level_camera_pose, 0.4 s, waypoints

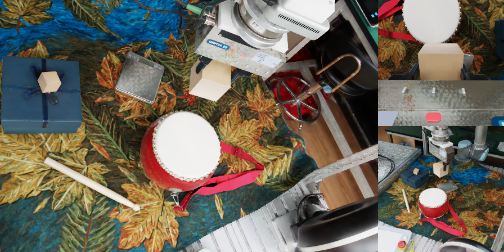R 261 486 374, 0 100 -1, -100 0 8, 59. Camera 761, 36 83 43, 92 -40 0
R565621344500600499400500508059

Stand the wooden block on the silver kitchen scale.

R550658365500600500402500518019
